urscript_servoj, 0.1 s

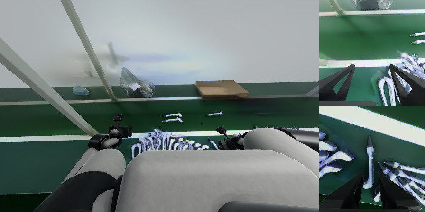R joints 21 101 -17 -126 73 28 8, 291 -366 63, 20 6 -98, 29 -96 0, 34. L joints 48 52 33 -149 61 46 20, 381 293 165, 70 1 -71, 1 -100 -1, 89. Torso joints 709. Base. Camera 65 58 701, 70 0 -71, -1 -100 -1
servoj([0.3596, 1.7597, -0.2924, -2.1930, 1.2756, 0.4896, 0.1399]) # right
rq_move(158) # right
servoj([0.8392, 0.9019, 0.5720, -2.6022, 1.0659, 0.8039, 0.3439]) # left
rq_move(2) # left
set_torso([0.709])
set_base([0.000, 0.000, 0.0000])

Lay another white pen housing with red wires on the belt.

servoj([0.3825, 1.7353, -0.2897, -2.1749, 1.2493, 0.4858, 0.1327]) # right
rq_move(153) # right
set_base([0.000, 0.000, 0.0001])
